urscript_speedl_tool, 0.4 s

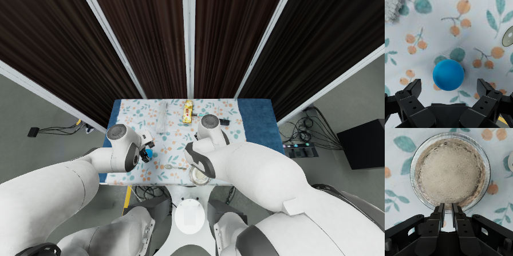R 70 809 231, 0 100 0, 79 0 -62, 13. L -269 796 180, 0 100 0, 51 0 -86, 85. Camera 881, 0 92 38, 100 0 0

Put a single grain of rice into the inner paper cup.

speedl(in_tool([0.022, -0.012, 0.011, 0.00, 0.05, -0.21]), a=5) # right
rq_move(215) # right
speedl(in_tool([0.000, 0.000, 0.000, 0.00, 0.00, 0.00]), a=5) # left
rq_move(1) # left
